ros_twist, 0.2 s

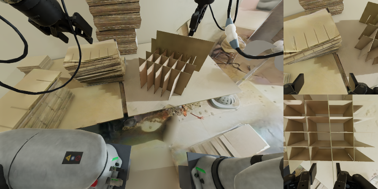R 581 -151 332, 3 1 -100, 88 -47 2, 42. L 348 304 404, 48 2 -88, -1 -100 -3, 89. Camera 11 32 588, 55 10 -83, 11 -99 -5

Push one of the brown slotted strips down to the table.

right_twist: {linear: {x: 0.022, y: 0.013, z: -0.008}, angular: {x: -0.03, y: 0.04, z: 0.10}}
right_gripper: {position: 0.042}
left_twist: {linear: {x: 0.000, y: 0.000, z: 0.000}, angular: {x: 0.00, y: 0.00, z: 0.00}}
left_gripper: {position: 0.089}
